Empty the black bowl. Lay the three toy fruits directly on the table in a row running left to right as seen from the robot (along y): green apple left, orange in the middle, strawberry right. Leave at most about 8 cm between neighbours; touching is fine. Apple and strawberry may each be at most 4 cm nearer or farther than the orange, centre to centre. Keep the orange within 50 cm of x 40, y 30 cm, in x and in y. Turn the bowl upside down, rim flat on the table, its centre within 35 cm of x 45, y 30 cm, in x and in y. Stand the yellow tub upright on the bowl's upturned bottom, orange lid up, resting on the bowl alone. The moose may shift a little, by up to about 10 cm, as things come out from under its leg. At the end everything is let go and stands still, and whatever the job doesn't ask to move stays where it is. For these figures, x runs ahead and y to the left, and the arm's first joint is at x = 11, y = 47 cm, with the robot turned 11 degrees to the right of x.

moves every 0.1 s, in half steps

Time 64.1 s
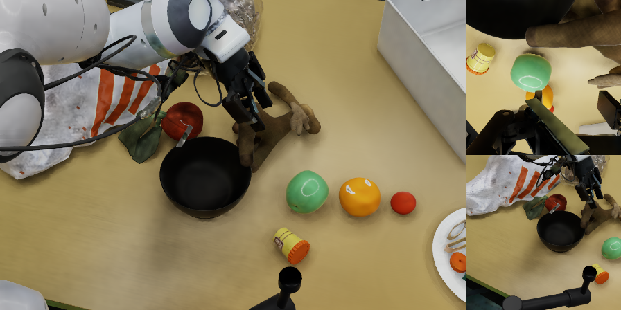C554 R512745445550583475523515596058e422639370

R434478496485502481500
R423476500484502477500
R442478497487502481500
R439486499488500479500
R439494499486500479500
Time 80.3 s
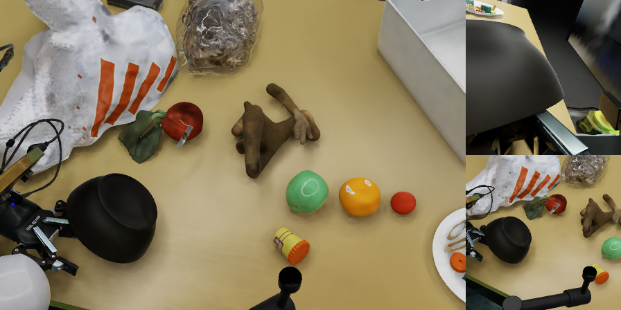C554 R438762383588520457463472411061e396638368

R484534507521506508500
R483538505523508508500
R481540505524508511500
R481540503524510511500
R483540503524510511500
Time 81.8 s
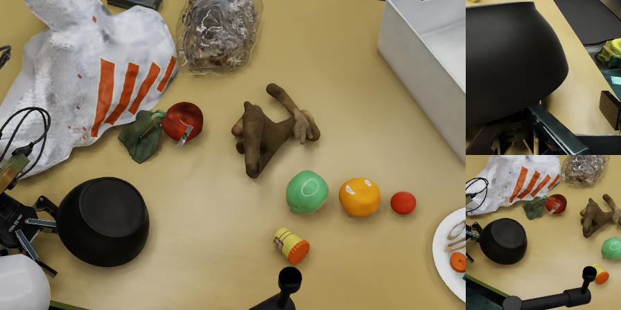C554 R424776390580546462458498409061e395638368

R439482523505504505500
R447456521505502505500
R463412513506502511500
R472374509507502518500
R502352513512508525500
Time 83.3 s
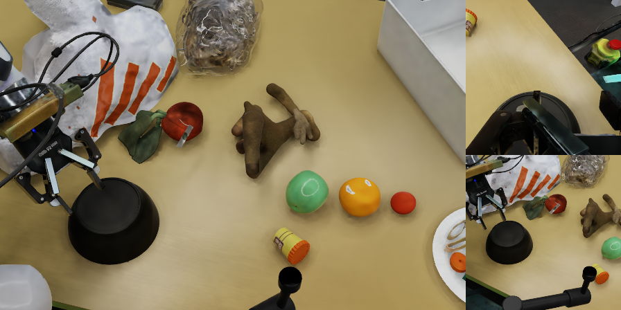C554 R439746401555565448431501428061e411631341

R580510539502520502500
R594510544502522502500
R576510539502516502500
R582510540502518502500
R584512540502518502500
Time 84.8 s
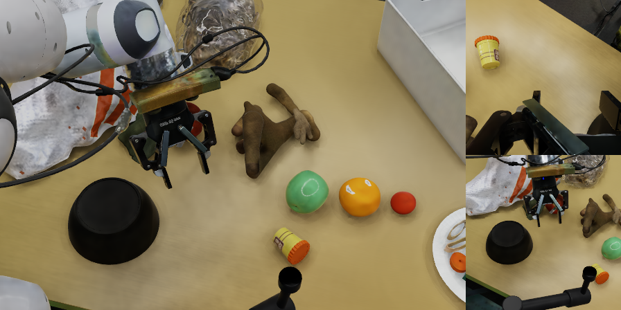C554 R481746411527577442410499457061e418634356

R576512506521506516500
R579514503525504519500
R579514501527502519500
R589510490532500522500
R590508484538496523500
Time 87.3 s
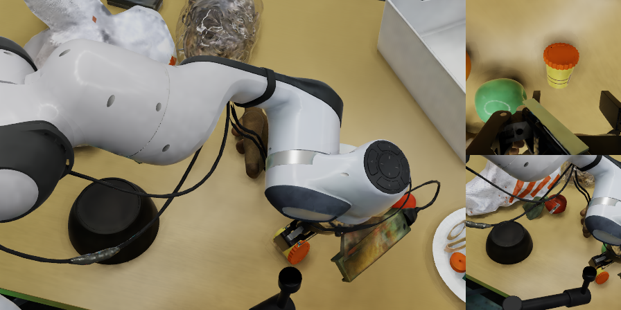C554 R526758395477593528423500436061e437639358

R506528499
R509528498
R509524496
R511518494
R511514494
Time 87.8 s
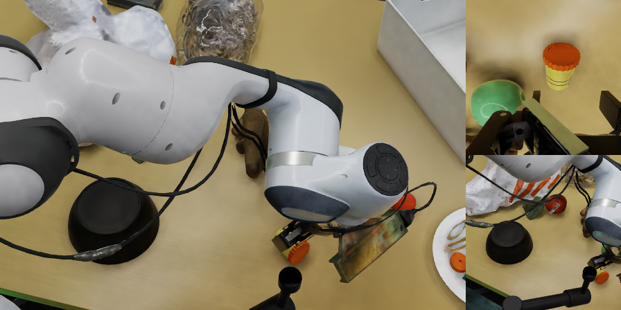C554 R525760395476593528424499435061e438640359

R513512494
R513512494
R513512494
R511510496
R508506500
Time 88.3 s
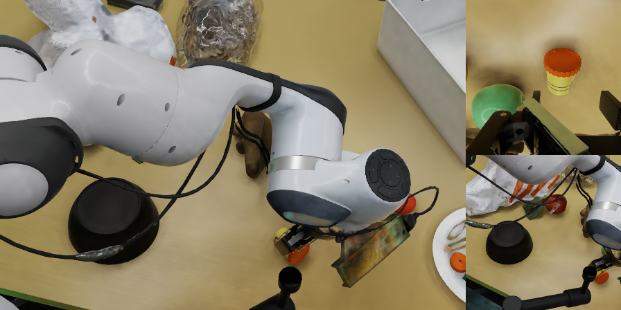C554 R526761394476593528424500435061e438641359

R504502501
hold
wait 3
R495518503
R492536509502498502500
R488556512
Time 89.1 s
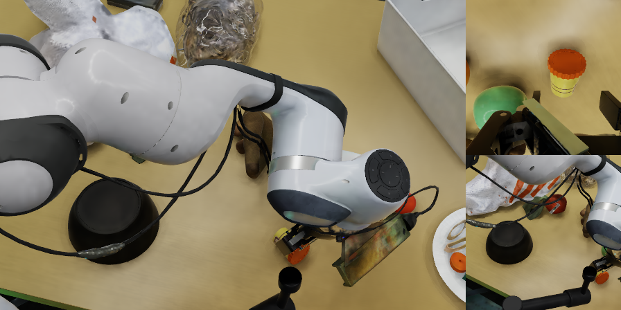C554 R526763396476593529424501435061e439642361

R486564510
R487556506
R487548504
R487538504
R487530504
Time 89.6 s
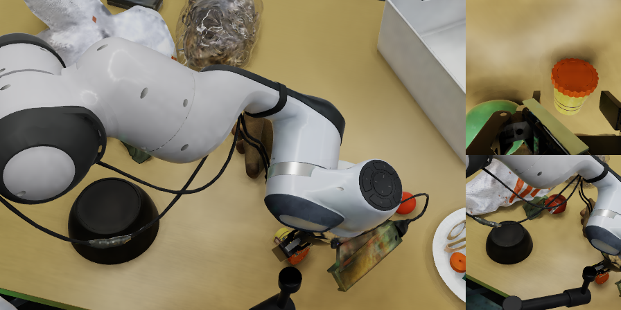C554 R525773398476593528424500435061e442645366

R486526501
R488518500
R488518500
R487518502
R486520501
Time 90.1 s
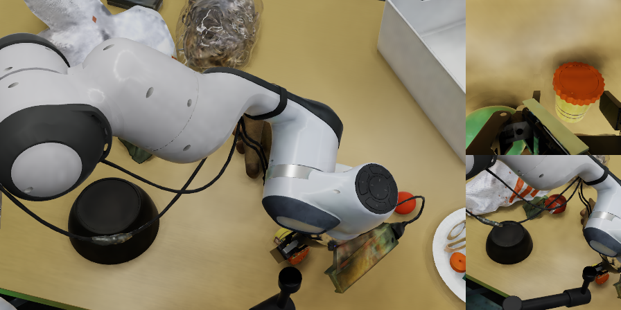C554 R525776399476593528424500435061e443646367

R486522501
R486516499
R488510498
R491506496
R491504496
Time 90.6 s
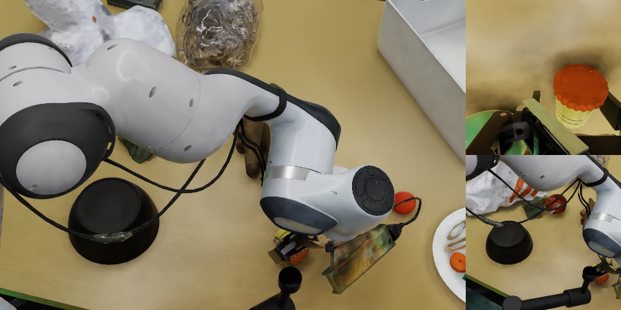C554 R524778399475593528424500435061e444647368

R491502496
R490502498
R492500499
R494496501
R496494501
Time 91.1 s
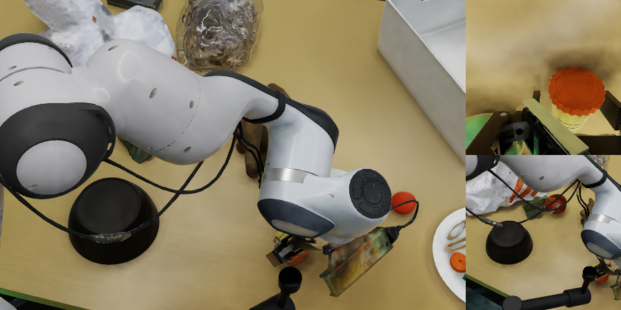C554 R523779399475593528424499435061e444647368

R498494502
R498494502
R498494502
hold
hold
hold
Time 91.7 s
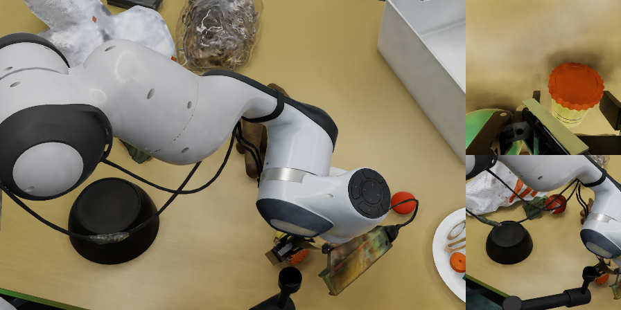C554 R523778399476593528424500435061e443646367

hold
hold
R502502498498500500460
R502502498498500500460
R502502498498500500460
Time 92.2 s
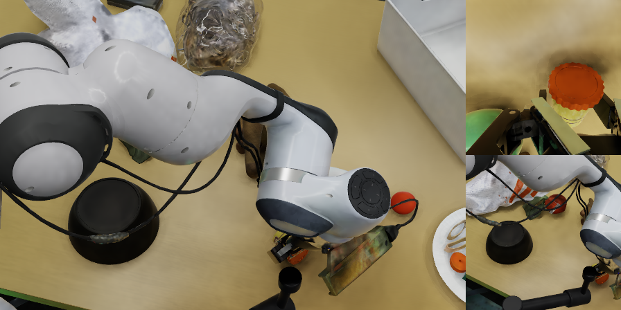C554 R523778399476593528424500435045e443646367

R500502498500500500460
R500502498500500500460
R500502498500500500460
R500502498500500500460
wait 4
R500472500
R500444500
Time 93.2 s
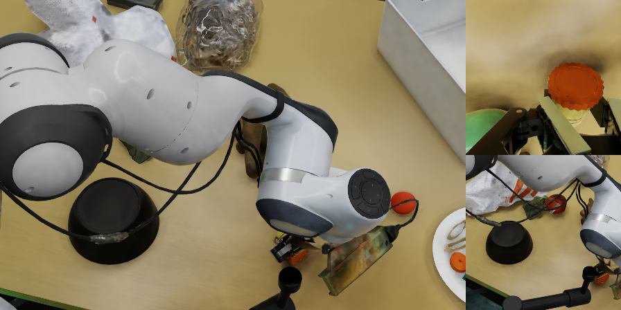C554 R523778399476593529424500435040e443646367

R500398500
R498358500
R477336502494500497490
R458330506491496492490
R426366513485492481490
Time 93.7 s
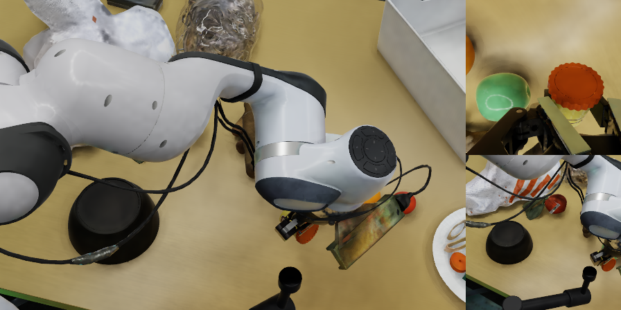C554 R525759398481595525426503433040e436639356

R399408516480490474490
R408450511486494479490
R404478515486492475490
R404492511483492470490
R428498507486494475490
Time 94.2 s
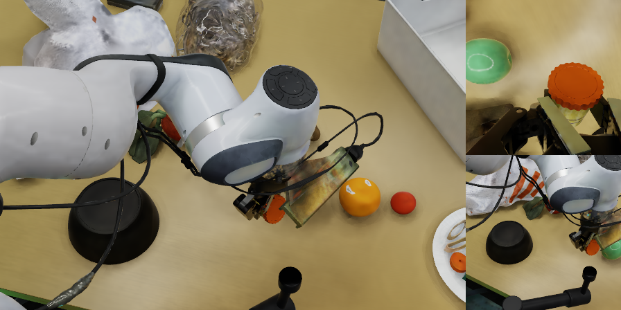C554 R509748401496599511433506426040e421632336

R421498510485494471490
R419496507484492468490
R438496503487496473490
R430496503485494471490
R429496499482494466490
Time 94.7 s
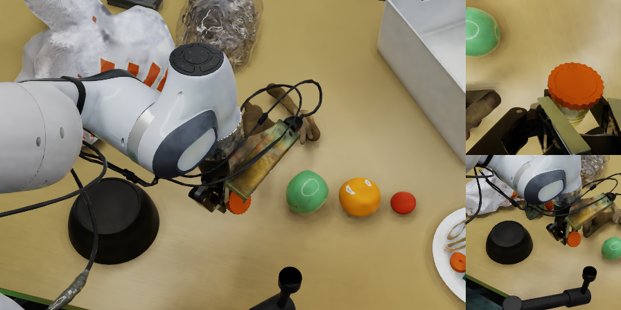C554 R495749405514599500441508420040e412631328

R448496496487496473490
R439496501485494471490
R435494500484494466490
R452494497487496471490
R443494498484496468490
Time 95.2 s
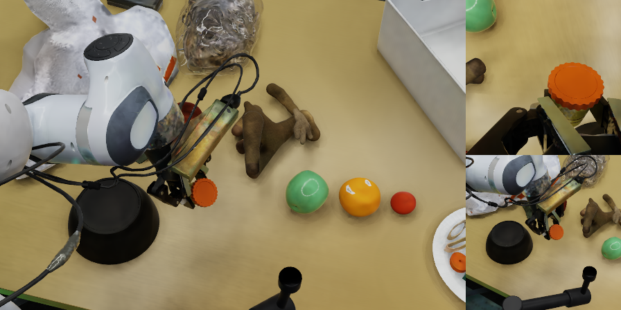C554 R483750407530595493449510415040e405631325

R440492495480494464490
R457490492483498470490
R449490492482498468490
R442486493478496463490
R456486494484498468490
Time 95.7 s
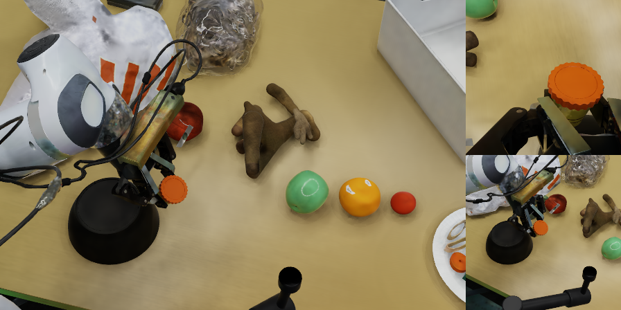C554 R469751408549586485458508410040e399632325

R447484502482496464490
R440484503481494462490
R457482502484496466490
R448486509482494464490
R441488511481494460490
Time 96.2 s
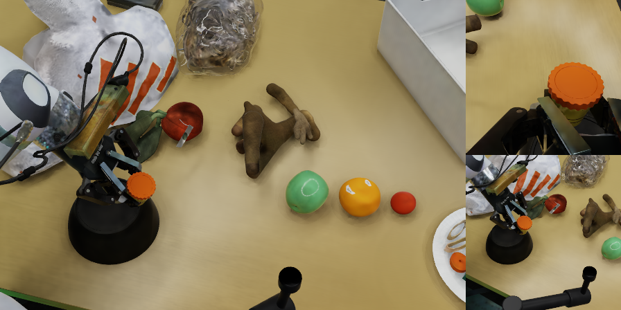C554 R457751408565573480466505406040e397632327

R455488512484496466490
R447492521484494466490
R451490525484496466490
R458490527487498469490
R466504528491498474490
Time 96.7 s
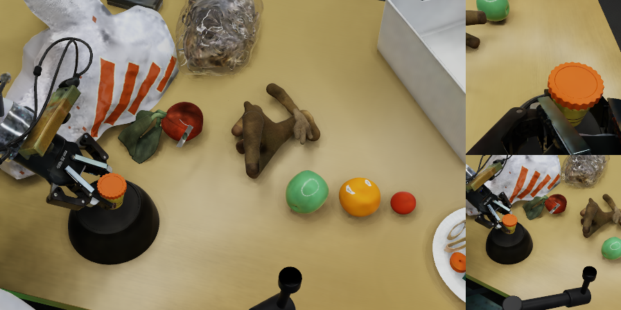C554 R447752408578559478473500404040e397631335

R476512528494500479490
R485516526495502483490
R487514524497502483490
R492510523497502485490
R496506522499502486490
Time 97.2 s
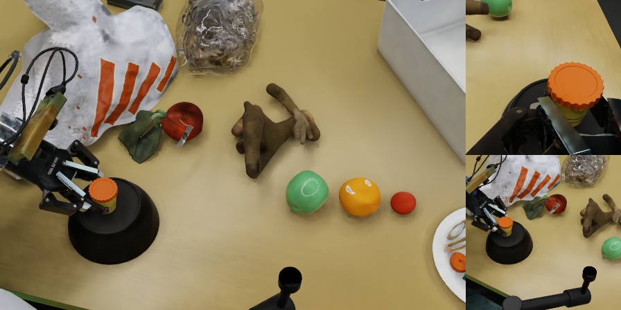C554 R443758409581554477475497403040e400631345

R498504520500504488490
R502502521502504488490
R502502521504504491490
R502498521504504491490
R503498519504504491490
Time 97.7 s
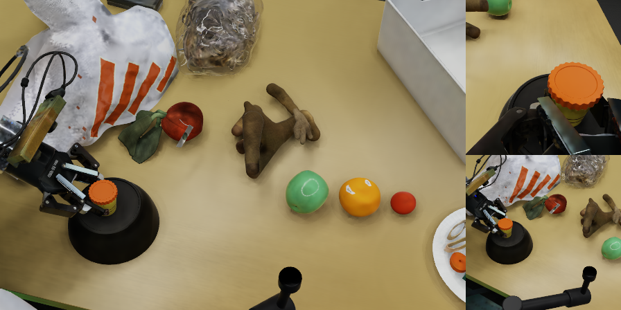C554 R443760410582552477474497403040e402632350

R501498518503502493490
R501498518503502493490
R501498516503502493490
R501498516503502493490
R501498514503502494490
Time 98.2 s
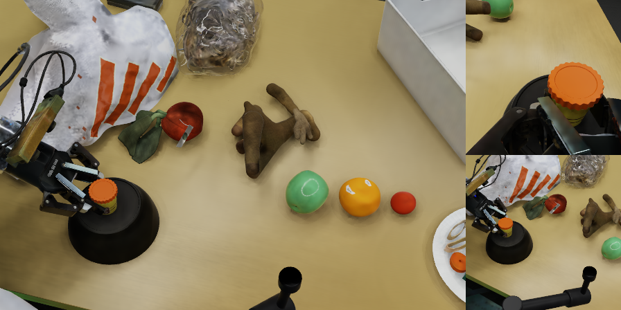C554 R443760411583551477474499403040e403632352

R502498513
R502498509
R502498502
hold
hold
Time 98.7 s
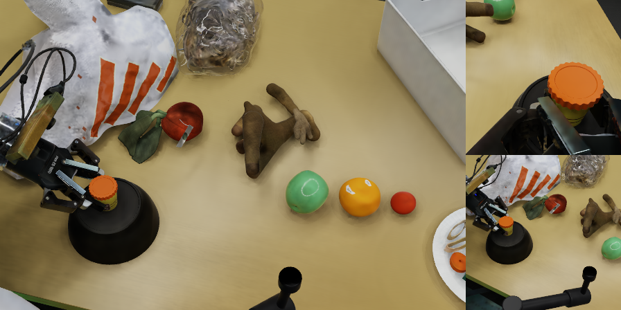C554 R443760412583550477473500404040e404633354

hold
hold
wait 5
R500498498500500500535
R500498498500500500535
R500498498500500500535
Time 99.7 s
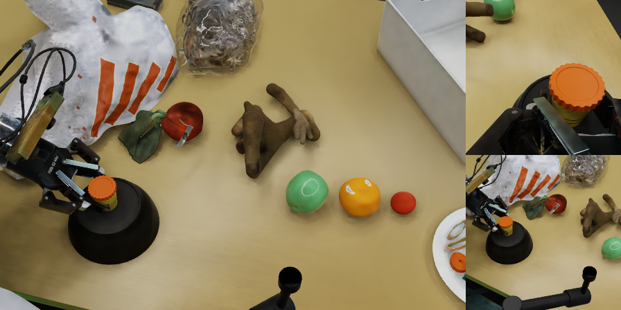C554 R443760412583550477473500404051e404633354

R500498498500500500528
R500498498500500500520
R500498498500500500512
hold
hold
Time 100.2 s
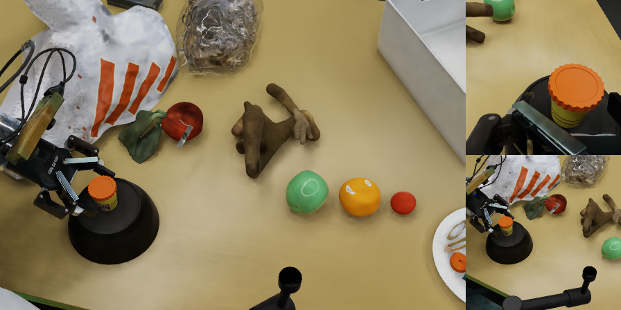C554 R443760412583550477473500404075e403632354

hold
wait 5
R477486506
R453472514
R427436519
R412402526
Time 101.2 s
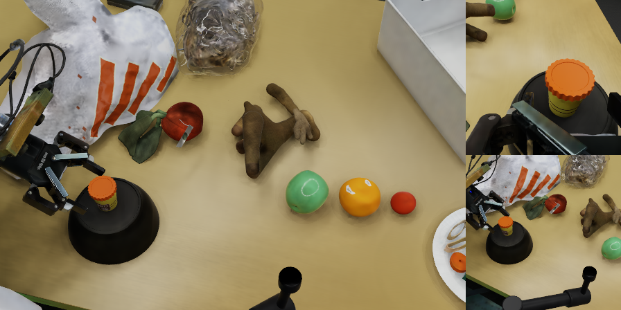C554 R437756413583550477473500404075e402632351

R418380527
R429372523
R455406514
R477444506
R490476500496504501500
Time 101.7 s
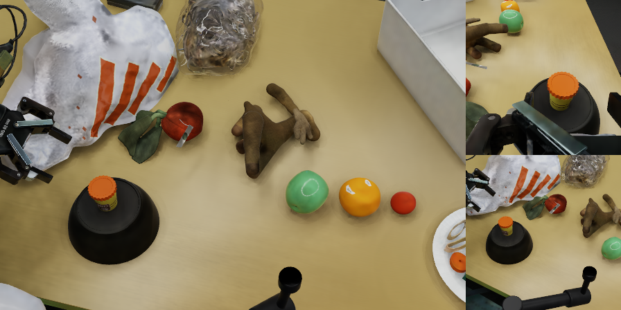C554 R427739417584550479475502403075e397631340

R496492497494504501500
R496496497494504501500
R496498499494504501500
R496498501496504501500
R495500503
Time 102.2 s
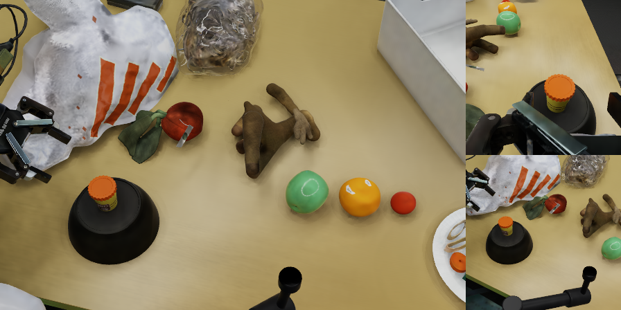C554 R427738416584550477474500404075e397631340

R495502505
R497504504
R500504502
hold
hold
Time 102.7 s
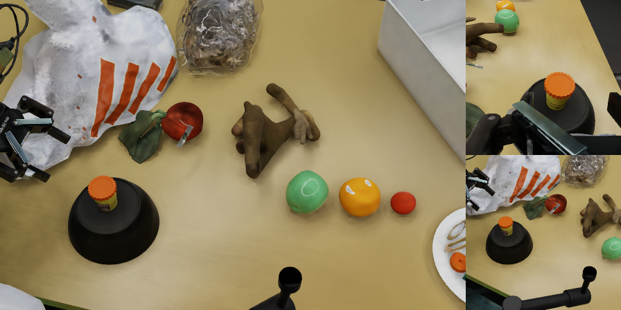C554 R426738417583550476473499404075e397631342

hold
hold
hold
hold
hold
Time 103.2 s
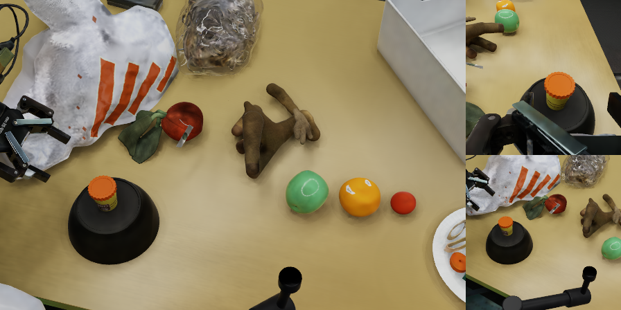C554 R426738417583550476473499404075e397631342

hold
hold
hold
hold
hold
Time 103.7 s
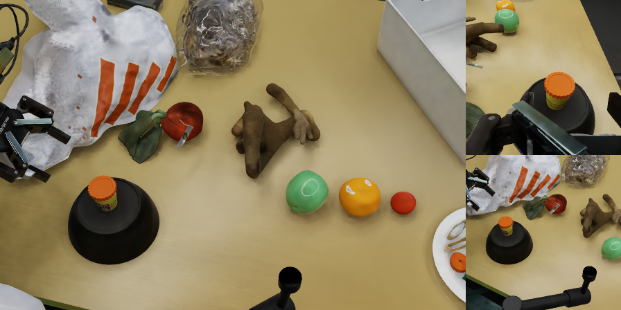C554 R426738417583550476473499404075e397631342

hold
hold
hold
hold
hold
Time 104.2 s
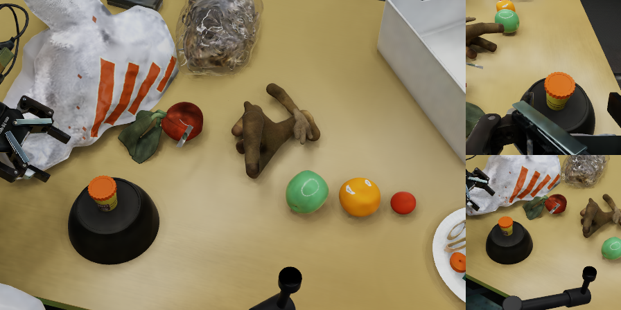C554 R426738417583550476473499404075e397631342

done
